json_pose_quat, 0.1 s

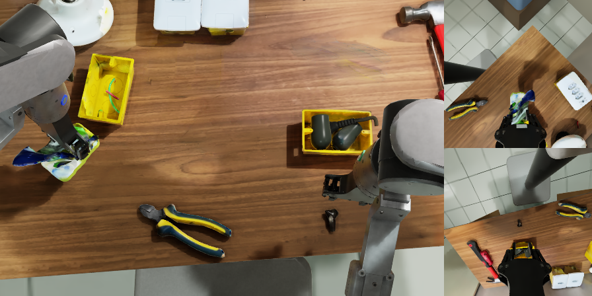R 261 -172 143, 1 0 -100, 17 99 0, 34. L 337 241 97, -14 10 -99, 61 79 0, 34. Camera 153 -4 850, 24 1 -97, 2 -100 -1
{"right": {"position": [0.261, -0.172, 0.143], "rotation": [0.003, 0.084, 0.996, -0.002], "gripper": 0.034}, "left": {"position": [0.337, 0.241, 0.097], "rotation": [0.082, -0.321, -0.943, -0.026], "gripper": 0.034}}

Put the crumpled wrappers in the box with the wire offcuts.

{"right": {"rotation": [0.004, 0.084, 0.996, -0.002], "gripper": 0.035}, "left": {"position": [0.357, 0.235, 0.097], "rotation": [0.086, -0.280, -0.956, -0.024], "gripper": 0.000}}
